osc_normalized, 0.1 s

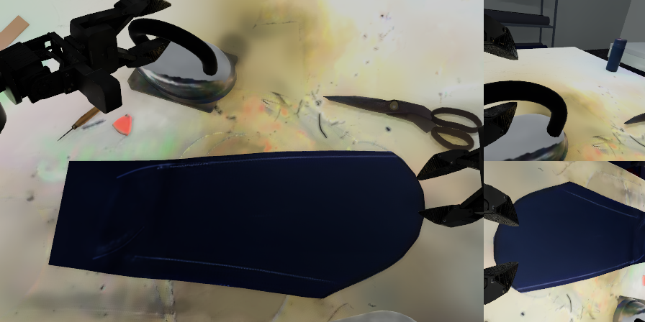R 378 -172 75, 2 64 -77, 100 -2 0, 51. L 657 242 165, 61 -65 -45, -44 20 -88, 59. Camera 157 -3 849, 34 14 -93, 4 -99 -14

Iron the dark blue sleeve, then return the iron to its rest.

[0.000, 0.000, 0.000, 0.000, 0.000, 0.000, -0.08, -0.064, 0.062, 0.055, 0.000, 0.000, 0.000, -0.29]
